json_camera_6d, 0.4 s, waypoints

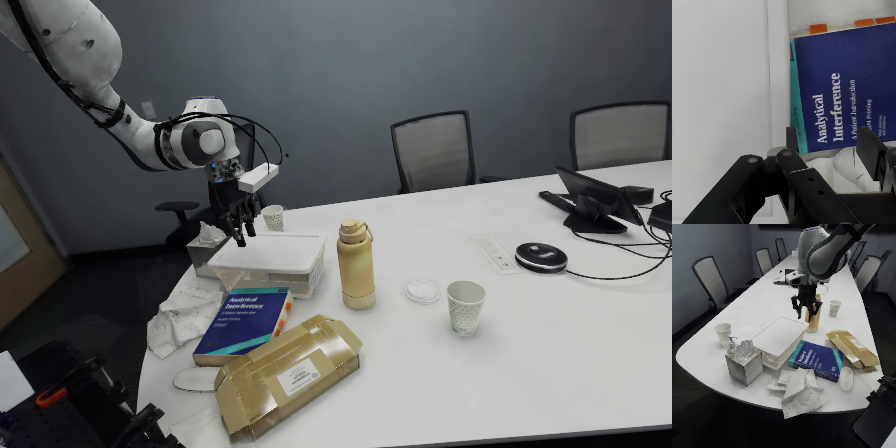R -233 37 850, 16 88 44, -26 47 -84, 48. Camera 628, -11 -88 -46
{"arm": {"position": [-0.233, 0.037, 0.850], "rotation": [0.952, -0.018, -0.307, -0.263, 0.468, -0.844], "gripper": 0.048}}

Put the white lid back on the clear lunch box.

{"arm": {"position": [-0.249, 0.035, 0.787], "rotation": [0.960, 0.003, -0.279, -0.247, 0.472, -0.846], "gripper": 0.049}}
